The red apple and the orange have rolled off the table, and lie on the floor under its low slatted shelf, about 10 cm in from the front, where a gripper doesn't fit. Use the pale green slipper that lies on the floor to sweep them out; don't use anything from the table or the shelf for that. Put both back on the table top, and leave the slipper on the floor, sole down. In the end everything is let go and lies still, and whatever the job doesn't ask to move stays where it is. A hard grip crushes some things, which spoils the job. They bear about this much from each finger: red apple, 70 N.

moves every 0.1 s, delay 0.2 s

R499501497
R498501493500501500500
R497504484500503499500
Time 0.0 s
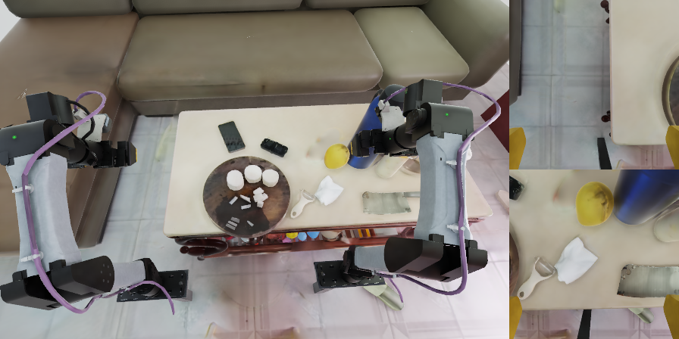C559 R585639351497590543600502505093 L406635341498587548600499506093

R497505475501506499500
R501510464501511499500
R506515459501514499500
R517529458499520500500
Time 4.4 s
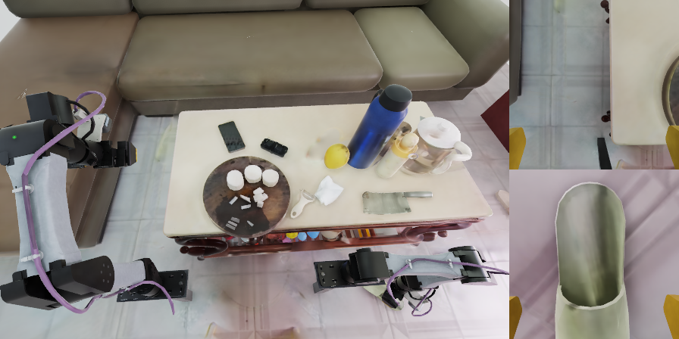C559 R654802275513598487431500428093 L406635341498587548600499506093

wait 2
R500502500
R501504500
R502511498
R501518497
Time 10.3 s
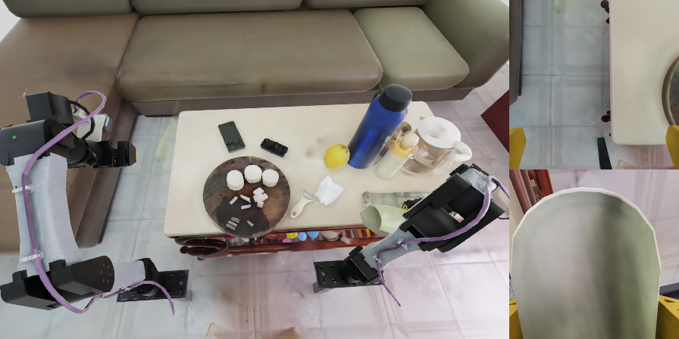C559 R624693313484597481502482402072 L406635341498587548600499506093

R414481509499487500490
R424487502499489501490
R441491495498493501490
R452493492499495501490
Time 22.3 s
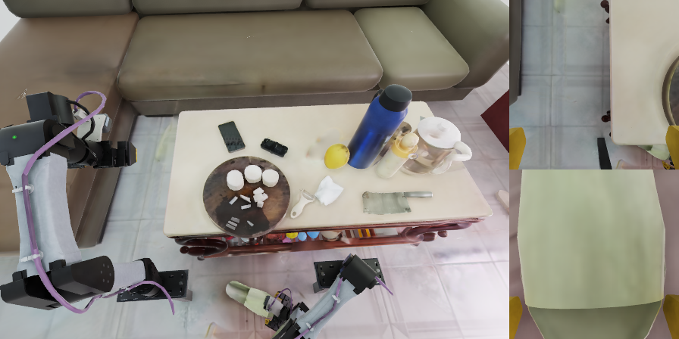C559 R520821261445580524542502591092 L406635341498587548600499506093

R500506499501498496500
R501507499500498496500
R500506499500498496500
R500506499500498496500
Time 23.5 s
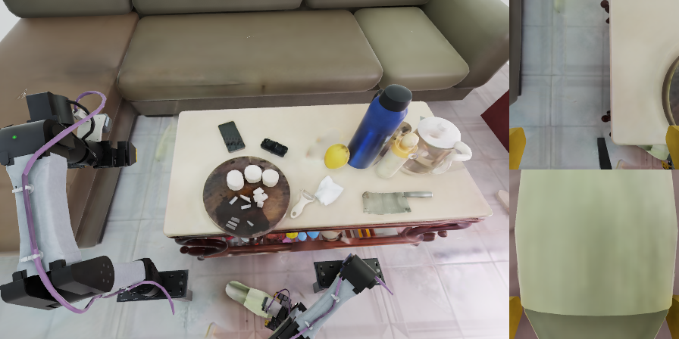C559 R519822260447582523539499592092 L406635341498587548600499506093

R500499500500500500460
R500499500500500501460
R500499500500500501460
R500499500500500501460
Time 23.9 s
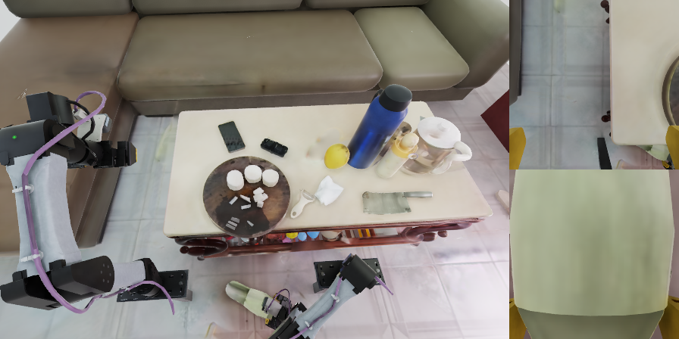C559 R519822260447582523539499592081 L406635341498587548600499506093

R494495495499502502490
R489491491498503503490
R495489494498506503490
R501487498498510503490
R511485504498515503490
R519483510498518503490
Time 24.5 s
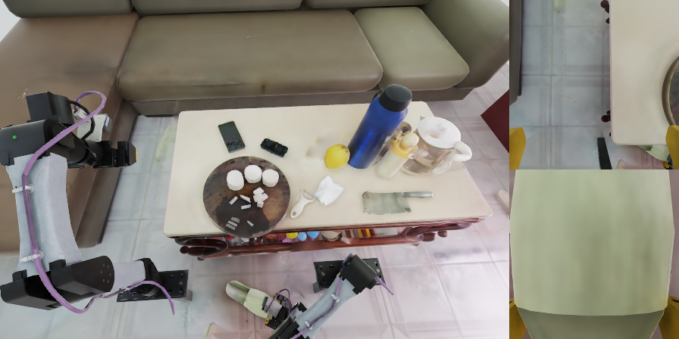C559 R520822260447582523541500591081 L406635341498587548600499506093

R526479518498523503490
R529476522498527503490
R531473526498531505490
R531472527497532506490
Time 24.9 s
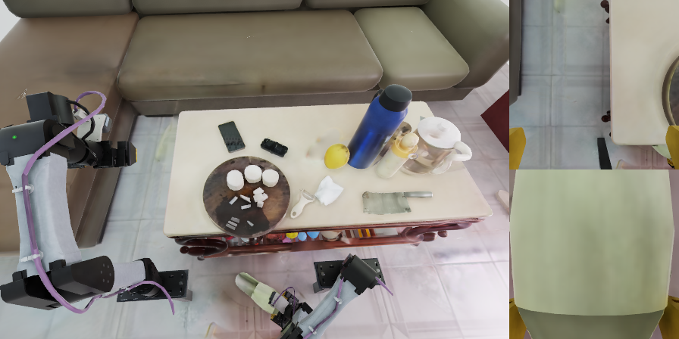C559 R529820265454584529554500584081 L406635341498587548600499506093

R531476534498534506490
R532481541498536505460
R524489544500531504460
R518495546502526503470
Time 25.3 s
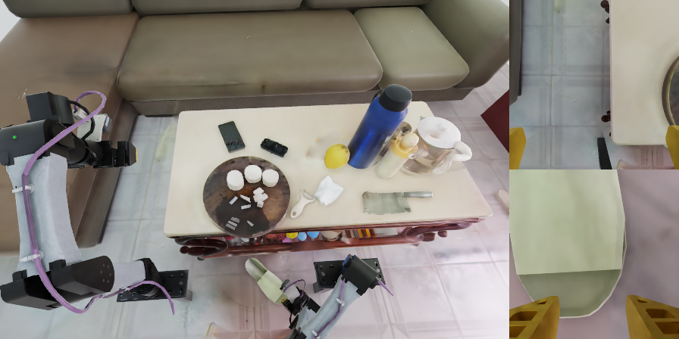C559 R539814273462584537573503568041 L406635341498587548600499506093

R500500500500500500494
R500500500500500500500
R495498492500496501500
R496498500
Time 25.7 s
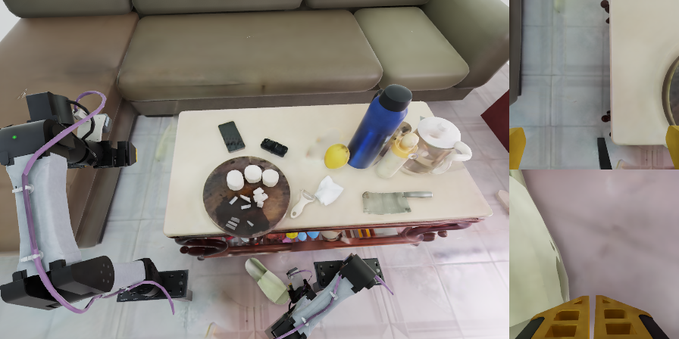C559 R545813284471584546588504547000 L406635341498587548600499506093

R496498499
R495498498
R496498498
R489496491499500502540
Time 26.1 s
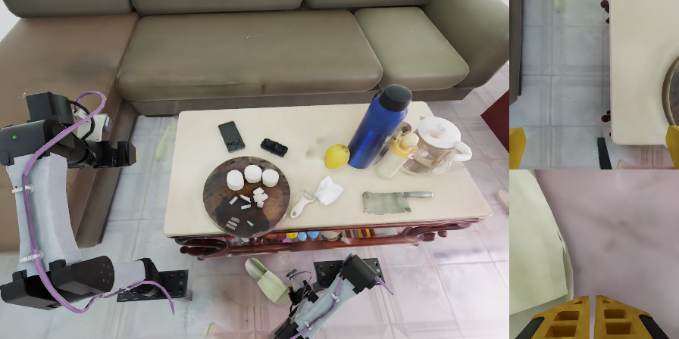C559 R545813283470584545587504549000 L406635341498587548600499506093

R483493485498499503540
R481489478499495502540
R481485474501492502540
R486483472504487499540
R492483475507485497526
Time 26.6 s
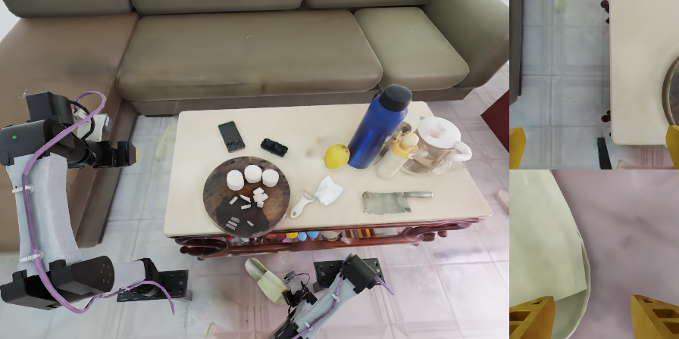C559 R542813280468584543587507549047 L406635341498587548600499506093

R495485482510486496511
R496487487511487497500
R497490494511490497500
R497492497509492498500
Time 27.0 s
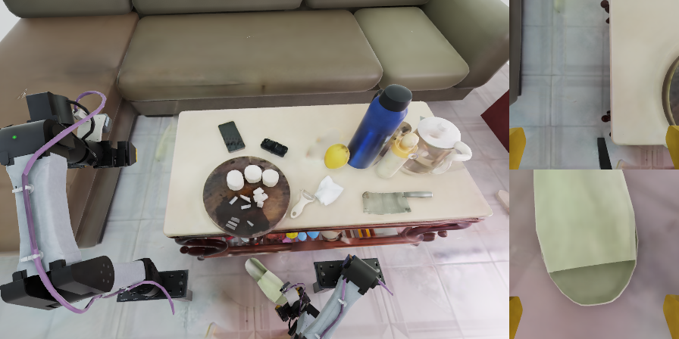C559 R537809269462584538578507562092 L406635341498587548600499506093

R496493498507495499500
R495493498506496500500
R494494496504496500500
R493494495504497501500
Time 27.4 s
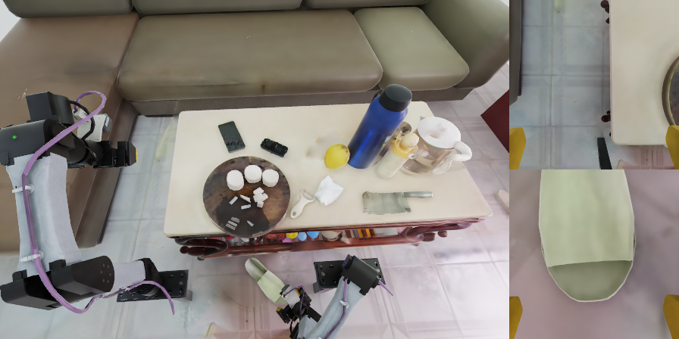C559 R538809269462583541574502567092 L406635341498587548600499506093

R494495496503497501500
R497497497
hold
R501500502
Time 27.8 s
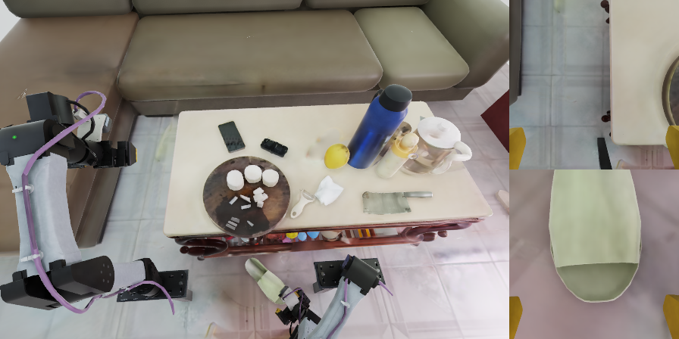C559 R536808267460582542573500569092 L406635341498587548600499506093

hold
hold
hold
R501503501
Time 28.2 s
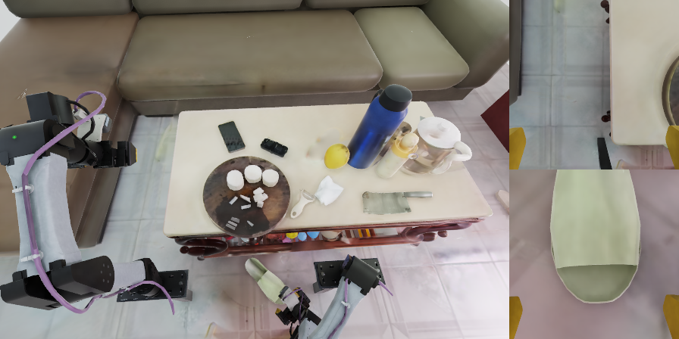C559 R536807267459581543572499570092 L406635341498587548600499506093

R501505501
R501511503499499499500
R504517507
R505526513500498498500
R506534518
R502534521
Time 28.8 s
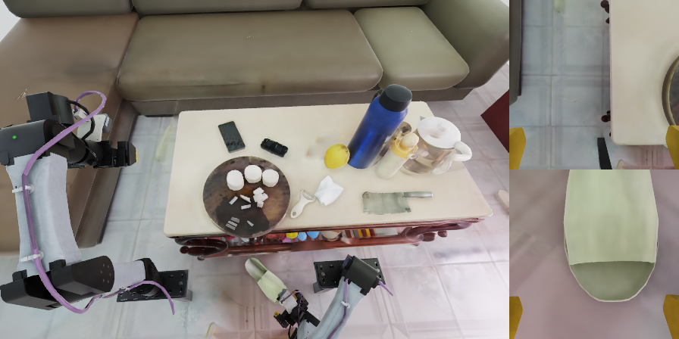C559 R534810265458581541570501571092 L406635341498587548600499506093

R497532520
R494523516
R493516513
R496509509
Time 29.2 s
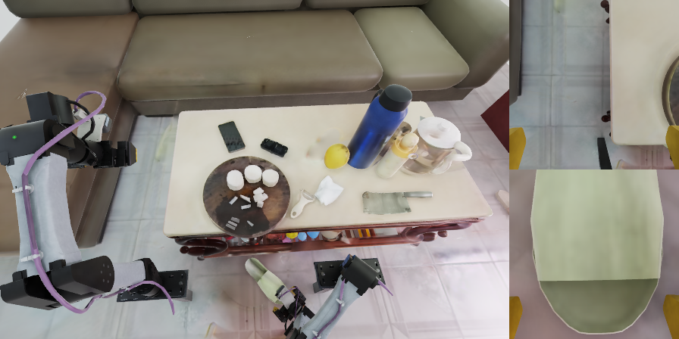C559 R534818270460581542571498571092 L406635341498587548600499506093

R497507507498498502500
R500506505498498502500
R501505504498499502500
R501505503498500503500
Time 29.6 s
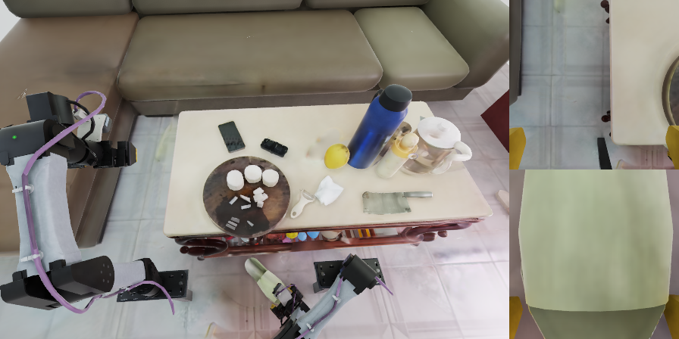C559 R531821273461582542570497571092 L406635341498587548600499506093

R502504503497501503500
R502504503497501503500
R502504504497501502500
R502504504498501502500
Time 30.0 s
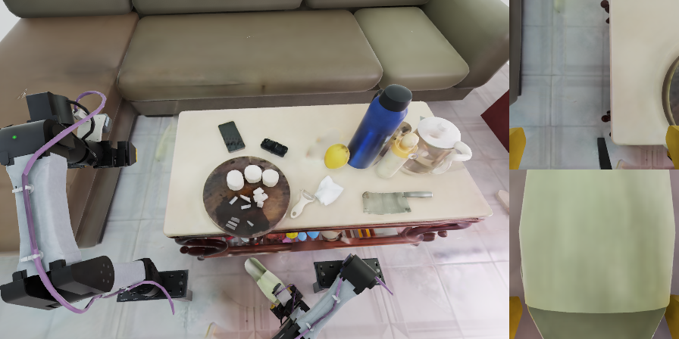C559 R531821273460581542569497572092 L406635341498587548600499506093

R501502502
hold
hold
hold
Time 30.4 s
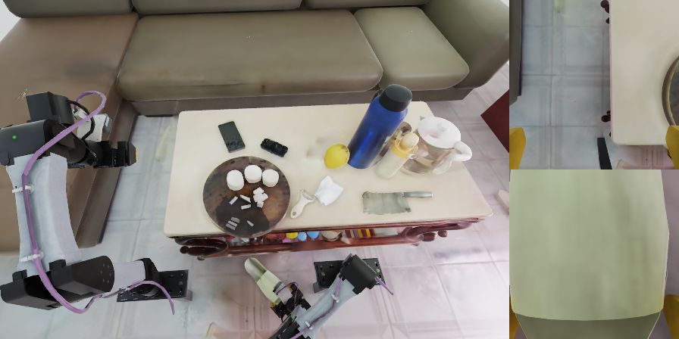C559 R532822274459581541570499572092 L406635341498587548600499506093

hold
hold
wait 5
R501500500500500500460
R501500501500500499460
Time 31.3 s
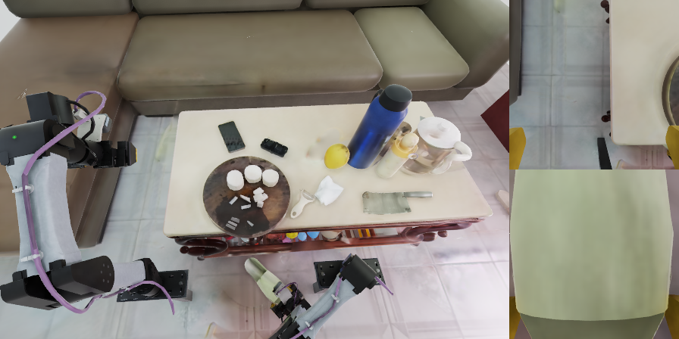C559 R531822273458581541570500572092 L406635341498587548600499506093

R501500501500500499460
R501500501500500500460
R501500500500500500460
hold
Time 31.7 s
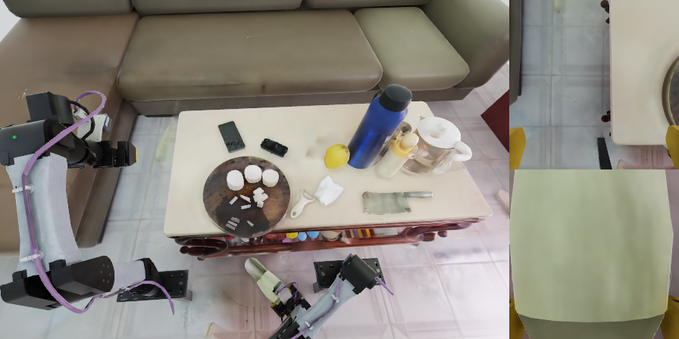C559 R531822273458581541570500572082 L406635341498587548600499506093

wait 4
R496497495499501501490
R491494490497502503490
R499491494497506502490
R507488498497509502490
R521481505495514500490
R531475511493519499490
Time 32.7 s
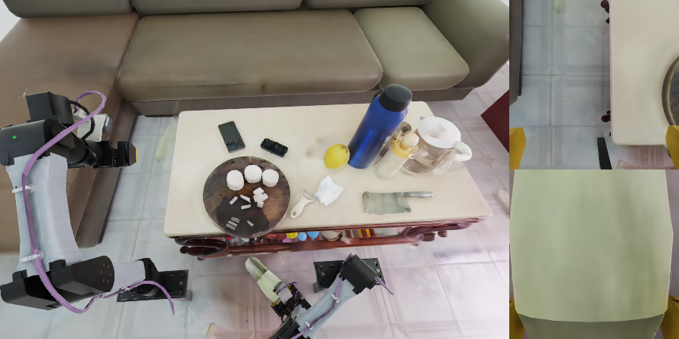C559 R532822274459582541572501570082 L406635341498587548600499506093

R532472523493523499490
R527474531493525501490
R512485533495521503490
R500494533498517504490
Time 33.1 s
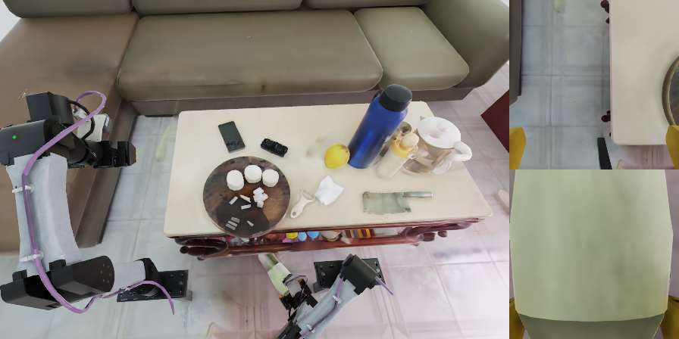C559 R544815281470584544582499557082 L406635341498587548600499506093

R494501524500508504490
R497501521503500501490
R500500514504496500490
R497499510504495500490
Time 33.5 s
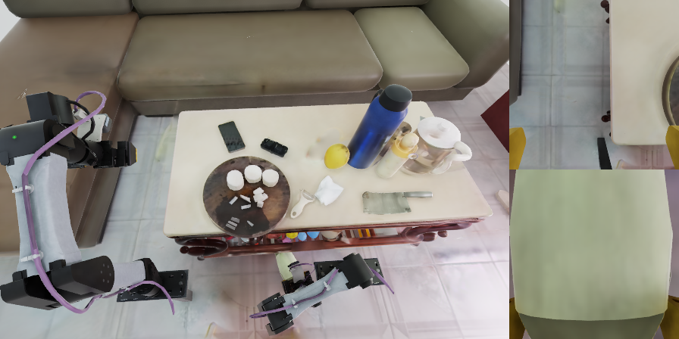C559 R548813292480586548594502535082 L406635341498587548600499506093

R494498507504496501490
R493497505504497502490
R493497504504498502490
R493497503504498503490
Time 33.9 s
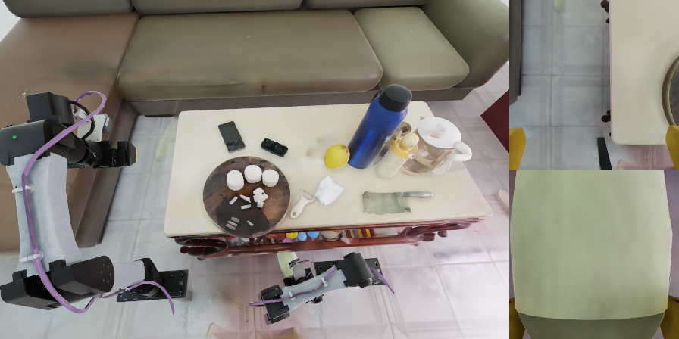C559 R549814295481586548593499538082 L406635341498587548600499506093

R494497504504499503490
R494497504504499503490
R494498503503499502490
R495499502
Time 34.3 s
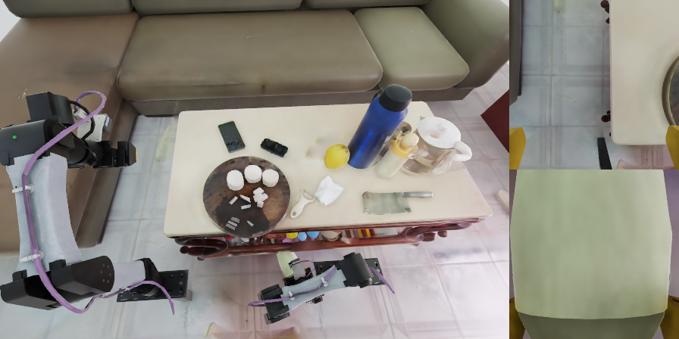C559 R549814295481585549592499538082 L406635341498587548600499506093

R496500501
R497500500
hold
hold
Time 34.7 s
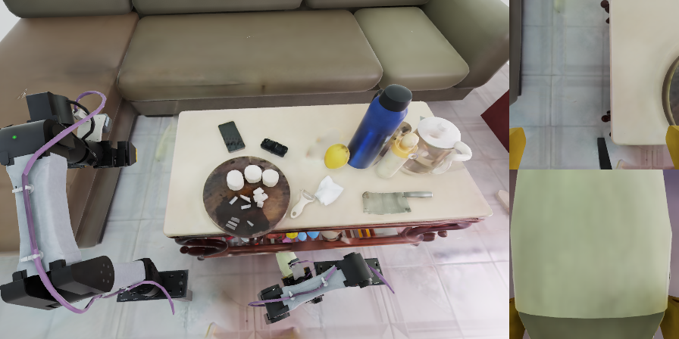C559 R548813296479584551592500539082 L406635341498587548600499506093

hold
R496500501501498501490
R492500503503496502490
R490501507504496501490
R490502512504497500490
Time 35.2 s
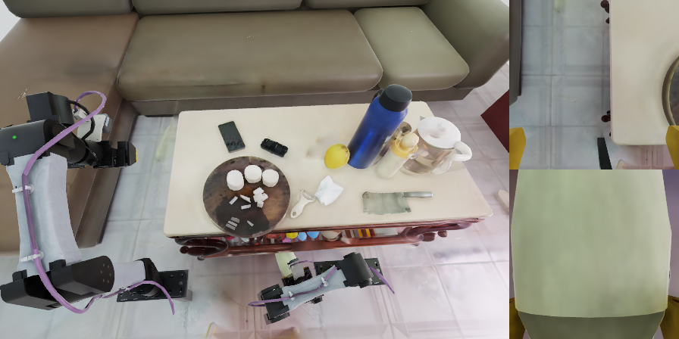C559 R547813296477583551591500540082 L406635341498587548600499506093

R492501517503498499490
R494500519502497497490
R496498519502495496490
R494498516501493495490
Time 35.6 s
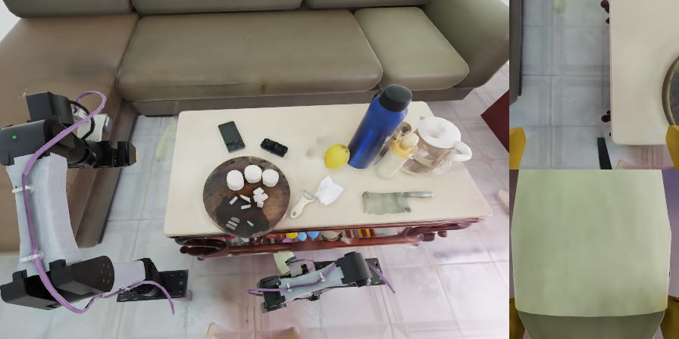C559 R545814300478581554591498540082 L406635341498587548600499506093

R495498514499492495490
R496498513498493495490
R497498511497494497490
R496498508497493498490
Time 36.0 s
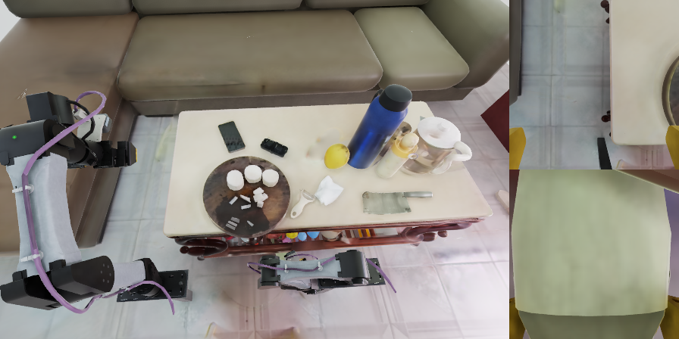C559 R546814306482581557591491541082 L406635341498587548600499506093

R491498502496491500490
R488498498496490501490
R483499494496489503490
R479500493496490505490
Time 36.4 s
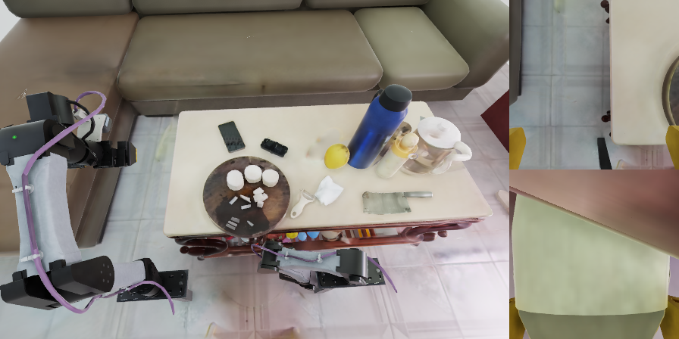C559 R546813311486581557590486542082 L406635341498587548600499506093

R476500493496490506490
R474500493496491507490
R472501493496491508490
R471501492496491508490
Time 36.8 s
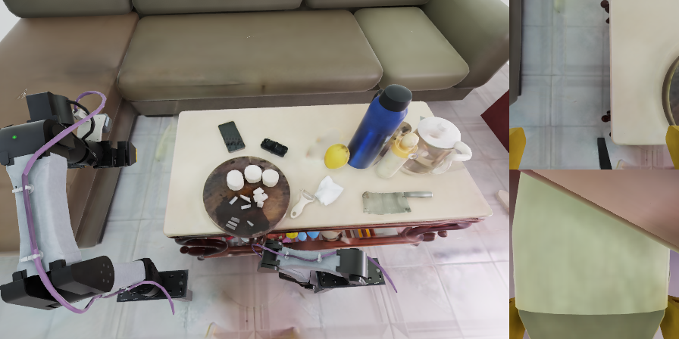C559 R544814310482582554585485551082 L406635341498587548600499506093

R471500492496491508490
R472499492496491507490
R470497492496491506490
R466497491497490506490
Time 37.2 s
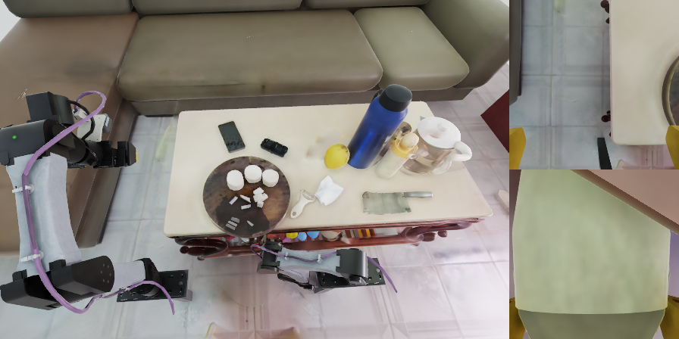C559 R541814309479583552582486555082 L406635341498587548600499506093

R462497490497489506490
R459497490497489507490
R457497491496489507490
R456496490496489508490
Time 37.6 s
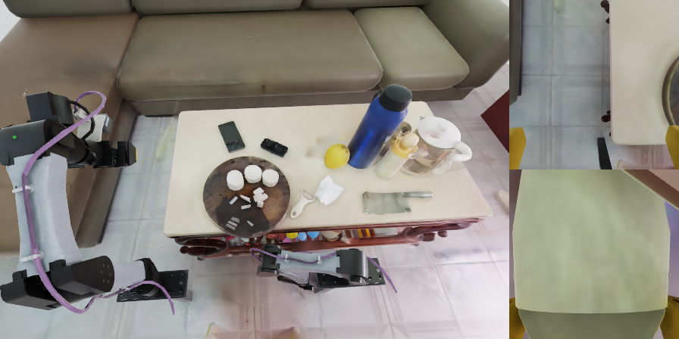C559 R540815308476583551578485561082 L406635341498587548600499506093

R457496490495489508490
R457496489494489508490
R458496489494489508490
R457496487494488508490
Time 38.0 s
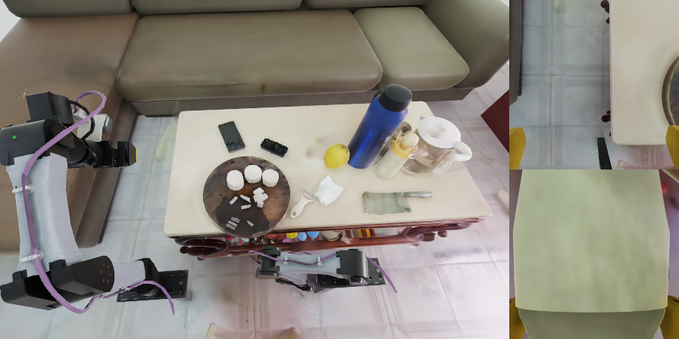C559 R536815306472583549574486566082 L406635341498587548600499506093

R456496486494487507490
R455495485494486507490
R455495485494485507490
R457495486494484506490
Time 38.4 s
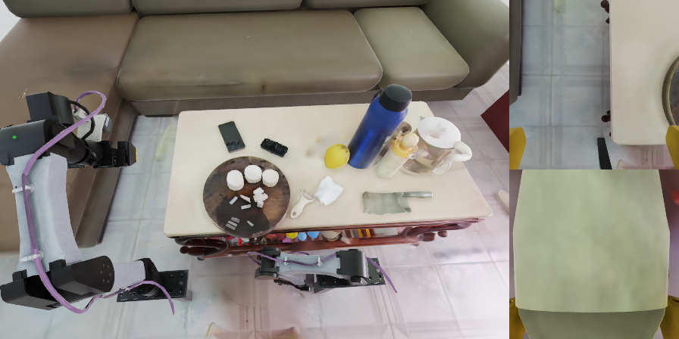C559 R532815305469583547570487570082 L406635341498587548600499506093

R459496486494484506490
R459495485494484506490
R459495485493483507490
R458495485493483507490
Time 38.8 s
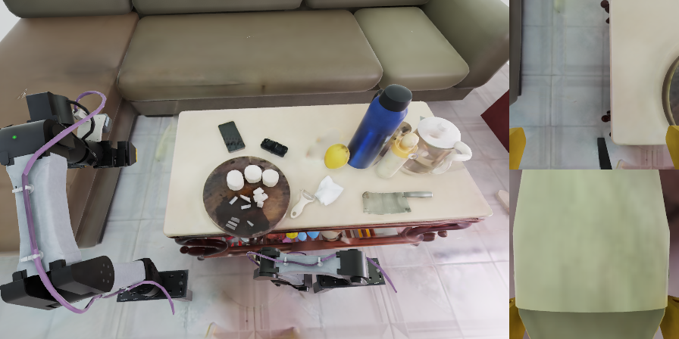C559 R528815304465583544563486576082 L406635341498587548600499506093

R458495484492482507490
R457494484492481507490
R458494484492481507490
R459494484492481507490
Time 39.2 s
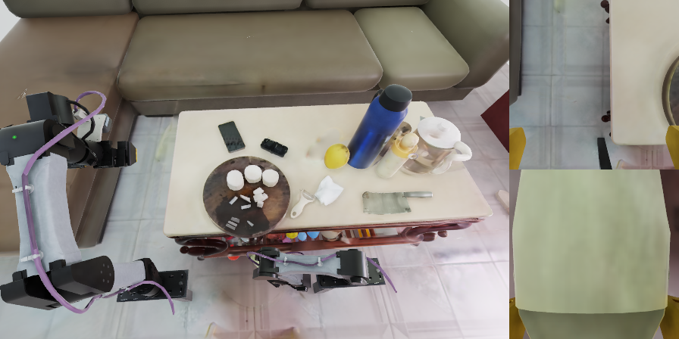C559 R525815303462583541555485582082 L406635341498587548600499506093

R462494484492484508490
R463493485492484508490
R463492485493485508490
R464492487493486508490
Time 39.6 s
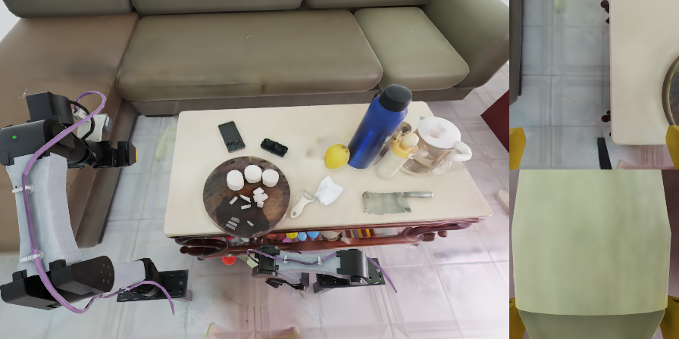C559 R522816302459584536548486587082 L406635341498587548600499506093

R464491488493488508490
R466491490493490508490
R469491492494492508490
R471491493494494508490
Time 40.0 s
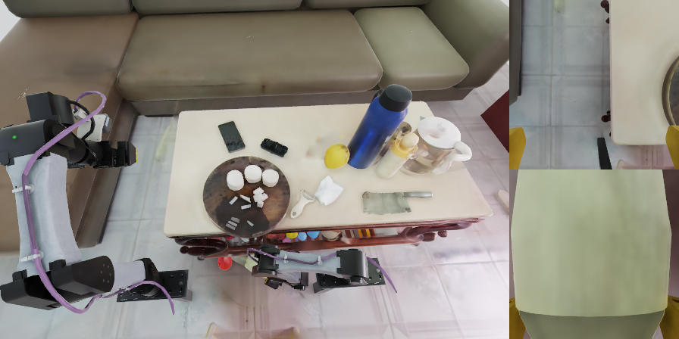C559 R520816301457584532541487590081 L406635341498587548600499506093

R472491493494495508490
R472491493495495508490
R474491494495495508490
R478493495496497507490
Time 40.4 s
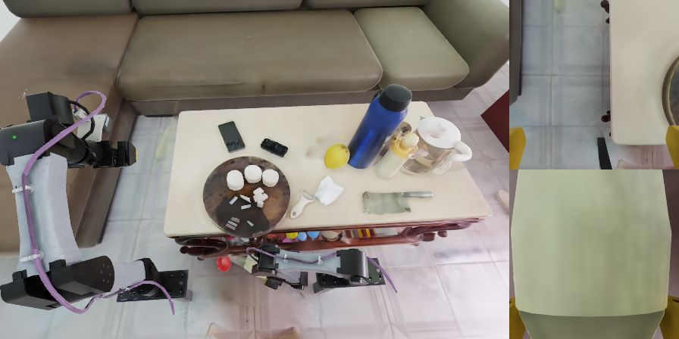C559 R519816300455585529538489592081 L406635341498587548600499506093

R486495497498498505490
R493497498499499503490
R497497499
R498498500
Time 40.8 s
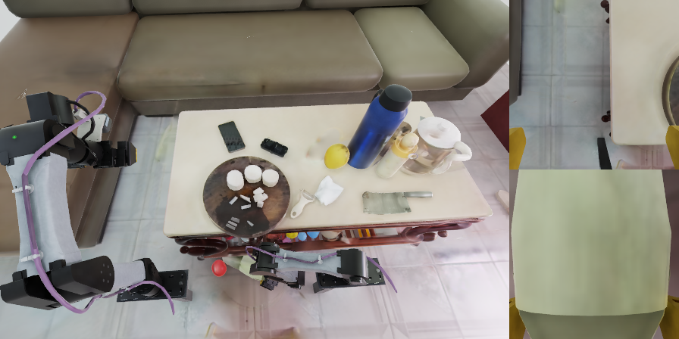C559 R513815298451584524535494593081 L406635341498587548600499506093

R498498501
R499498501
hold
R501499502
